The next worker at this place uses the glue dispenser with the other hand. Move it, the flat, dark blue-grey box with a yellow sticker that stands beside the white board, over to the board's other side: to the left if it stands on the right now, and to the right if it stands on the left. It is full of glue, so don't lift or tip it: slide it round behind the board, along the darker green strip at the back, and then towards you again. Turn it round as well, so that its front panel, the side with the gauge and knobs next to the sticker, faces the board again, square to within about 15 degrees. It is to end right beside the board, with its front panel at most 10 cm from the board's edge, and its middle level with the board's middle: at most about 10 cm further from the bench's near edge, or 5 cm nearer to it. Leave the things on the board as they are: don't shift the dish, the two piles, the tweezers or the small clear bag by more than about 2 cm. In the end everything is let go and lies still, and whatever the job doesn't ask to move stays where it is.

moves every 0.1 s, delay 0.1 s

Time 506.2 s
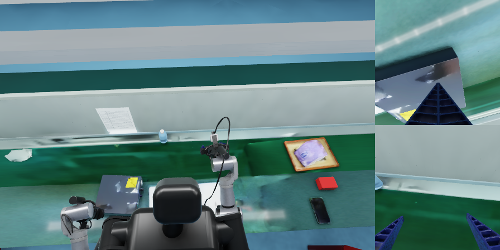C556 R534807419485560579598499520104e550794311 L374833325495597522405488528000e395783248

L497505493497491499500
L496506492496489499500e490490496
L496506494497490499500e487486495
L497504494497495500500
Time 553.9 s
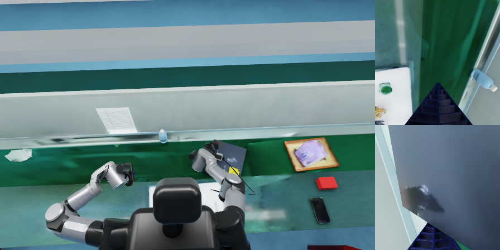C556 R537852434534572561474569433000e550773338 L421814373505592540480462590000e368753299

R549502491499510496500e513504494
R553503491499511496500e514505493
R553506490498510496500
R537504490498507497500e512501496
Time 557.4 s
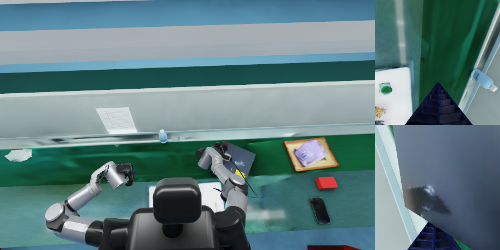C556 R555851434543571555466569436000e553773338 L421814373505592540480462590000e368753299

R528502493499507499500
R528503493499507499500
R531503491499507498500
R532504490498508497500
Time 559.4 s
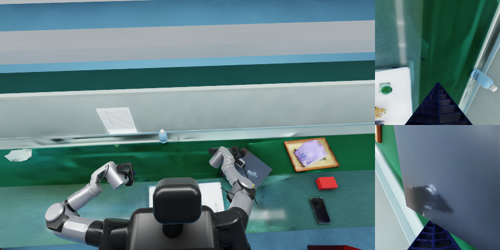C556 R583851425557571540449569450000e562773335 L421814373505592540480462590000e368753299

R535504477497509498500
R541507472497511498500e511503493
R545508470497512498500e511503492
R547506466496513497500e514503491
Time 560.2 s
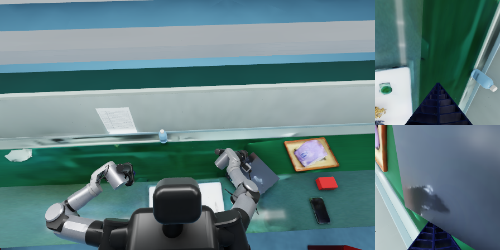C556 R596851416563571530441570459000e567774332 L421814373505592540480462590000e368753299

R522502480498507499500
R522501478498507499500
R519502481498505498500
R509502493498503499500
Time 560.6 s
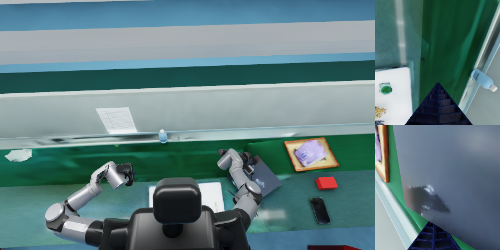C556 R601851412565571526439570462000e569774330 L421814373505592540480462590000e368753299

R506502497498502499500
R503501498
R500499499
R498498501
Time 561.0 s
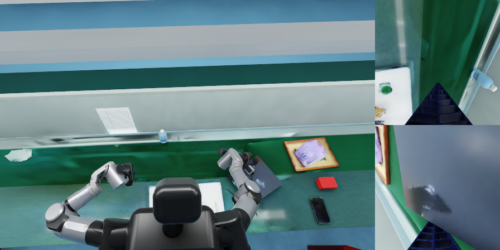C556 R602851412566571524439570463000e568774331 L421814373505592540480462590000e368753299

R498498503
R498500504
R498501503
R499502501
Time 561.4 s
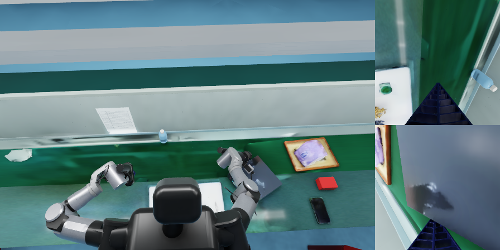C556 R602851412567571523439570463000e567773333 L421814373505592540480462590000e368753299

R500503501
R500503502
R500500500
R500500500
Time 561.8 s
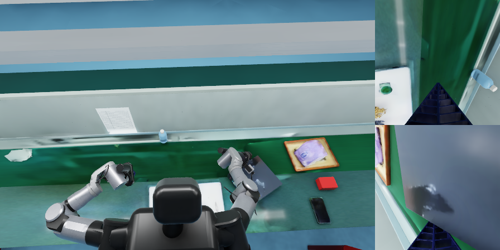C556 R603851413567571523439570463000e566773333 L421814373505592540480462590000e368753299

hold
hold
hold
hold
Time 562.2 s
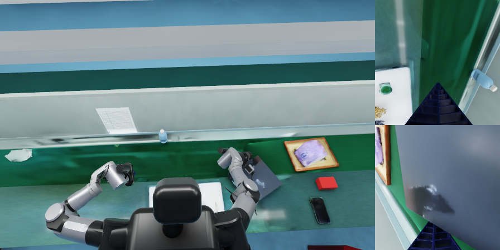C556 R603851412567571523439570462000e567773332 L421814373505592540480462590000e368753299

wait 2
R499499499
R500499499500498500500
R505500496
R508502493
R511502490500503500500
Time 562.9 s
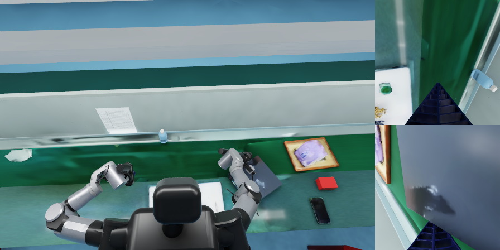C556 R603851412566571525440570461000e568774331 L421814373505592540480462590000e368753299

R517503486499505500500
R521503482498506499500
R524501477498508498500
R524502475498508498500
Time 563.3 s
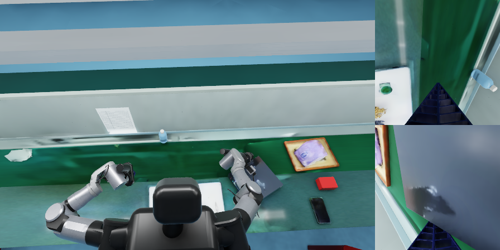C556 R605851411565572524437569465000e570774330 L421814373505592540480462590000e368753299

R522504478498507498500
R520502479498507499500
R522503476497508499500
R523504475497508498500
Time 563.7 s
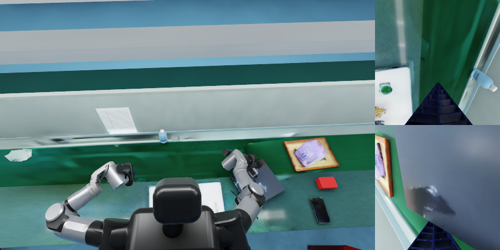C556 R610851406567572519434569469000e572774328 L421814373505592540480462590000e368753299

R521505476498507498500
R524505473497508498500
R524505473497508498500
R522505474497508499500
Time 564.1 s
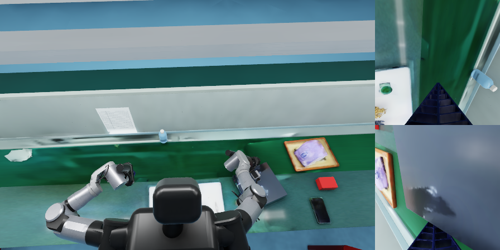C556 R615851402568572515433569474000e574774327 L421814373505592540480462590000e368753299

R521504473497508499500
R522505470496508498500e506504491
R523505467496509498500
R518503471497508499500
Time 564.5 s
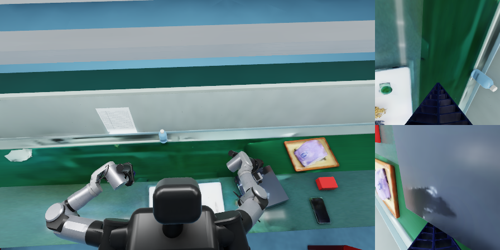C556 R620852397569572510431569479000e576774326 L421814373505592540480462590000e368753299

R516503473497507499500
R516504474497507499500
R516504475498507499500
R516503472498507499500
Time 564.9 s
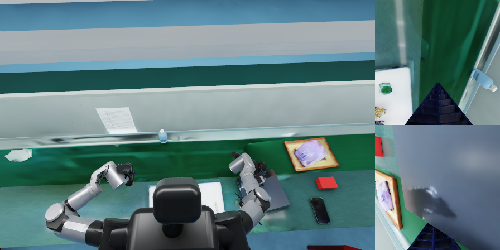C556 R623852391569572505430569484000e578774323 L421814373505592540480462590000e368753299

R514502472497507499500
R510501476497506499500
R506500487498503499500
R504501495
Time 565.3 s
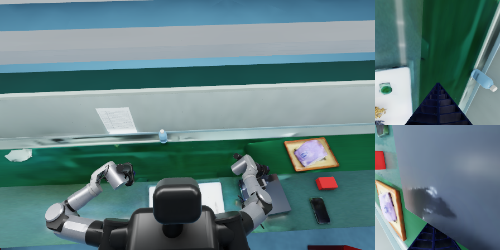C556 R626852386570572500429569488000e580775321 L421814373505592540480462590000e368753299

R504501498
R502499500
R500498502
R500499504
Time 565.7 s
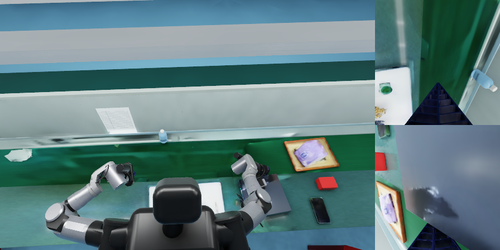C556 R627852386570571498429569488000e579774322 L421814373505592540480462590000e368753299

R500500504
R501500502
R502501501
R502502500
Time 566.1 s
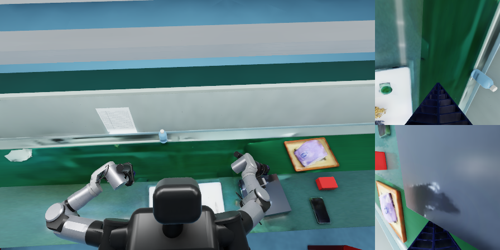C556 R627852387570571498429569488000e578774324 L421814373505592540480462590000e368753299

R503503500
R500500500
R500500500
hold
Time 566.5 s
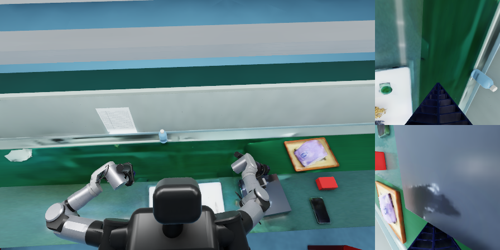C556 R628853387570571498429569487000e577774324 L421814373505592540480462590000e368753299

hold
hold
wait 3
R499494505
R498488510
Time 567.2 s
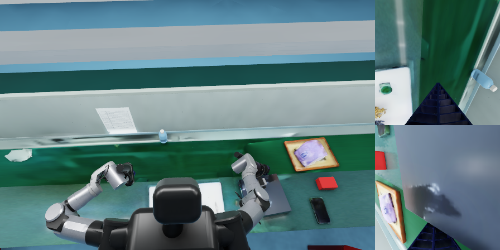C556 R628852387570571498429570487000e578774324 L421814373505592540480462590000e368753299

R495470512
R492454510
R499467504505506504500
R505490495509511508500
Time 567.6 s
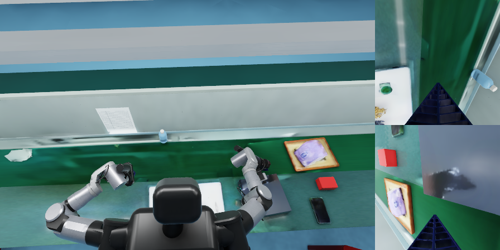C556 R626840391570572497428569489000e580770325 L421814373505592540480462590000e368753299

R511499486509514509500
R511499486509514509500
R511498487509514509500
R511497487508514509500
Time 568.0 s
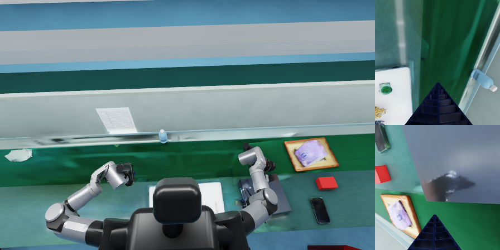C556 R629839386559581495420559513000e585769321 L421814373505592540480462590000e368753299

R511497488509514509500
R511497487509514509500
R512497487509514509500
R512496488509514509500
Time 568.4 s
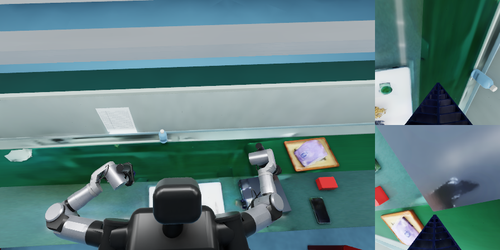C556 R633838382546589495418544536000e590767317 L421814373505592540480462590000e368753299

R511496487509514509500
R511496488509514509500
R512497488509514509500e505502487
R512497487509514509500e504503487
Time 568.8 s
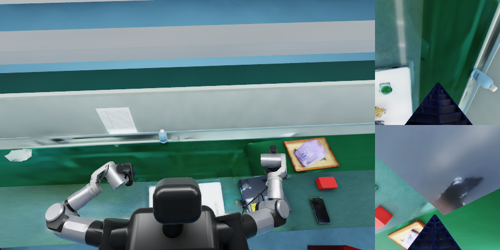C556 R636837378534594498421529555000e593766312 L421814373505592540480462590000e368753299

R510499486508514510500
R510499487509514509500
R512498487509515509500
R511498487509514509500
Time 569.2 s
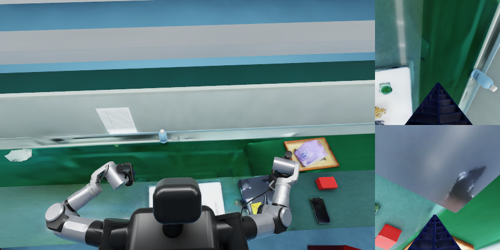C556 R640837372519598507434508574000e596767306 L421814373505592540480462590000e368753299

R512499488509514509500
R511500487508514509500
R511501487508515509500
R510501487509515509500
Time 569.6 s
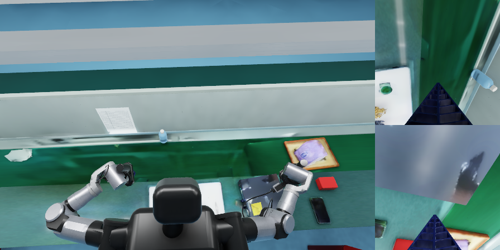C556 R645836368508598516450490586000e597767301 L421814373505592540480462590000e368753299

R509503487508513509500
R508503489507511507500
R507502492506509506500
R504501495503505503500
